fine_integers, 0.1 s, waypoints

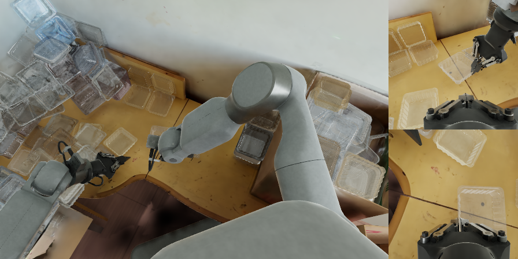R 521 -40 36, 34 10 -93, 84 -48 26, 6. L 505 88 118, 25 -70 -67, -94 -34 0, 0. Camera 99 -9 1080, 40 -15 -90, -35 -94 0
52109,-4006,3598,25642,15529,5359,550,50494,8773,11833,20483,-14475,9158,0

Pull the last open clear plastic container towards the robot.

51494,-2890,2915,25740,15416,5299,0,50400,8756,11806,20429,-14491,9140,0
